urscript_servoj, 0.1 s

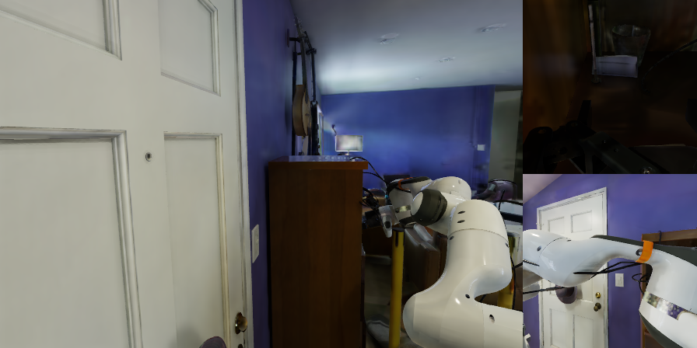R joints -94 50 27 -68 56 101 70, 661 405 -302, -28 92 -26, 96 29 -1, 88. Camera -619 115 106, 87 47 -13, 47 -88 -3
servoj([-1.6340, 0.8733, 0.4649, -1.1797, 0.9820, 1.7655, 1.2249])
rq_move(0)

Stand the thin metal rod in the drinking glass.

servoj([-1.6079, 0.9602, 0.4649, -1.0632, 0.9656, 1.7294, 1.2400])
